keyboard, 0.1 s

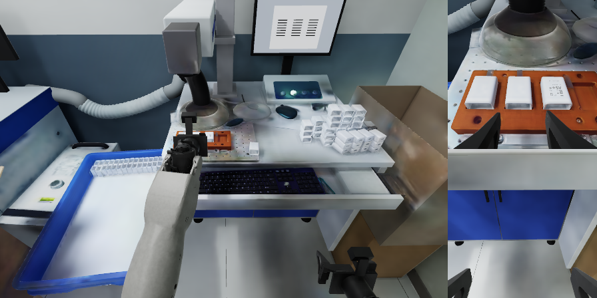R 309 620 286, 0 36 93, 100 2 -1, 89. L -101 454 605, 1 37 93, 100 -1 0, 42. Base. Camera 800, 0 64 77, 100 0 0

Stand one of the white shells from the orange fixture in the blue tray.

L> a1 w3
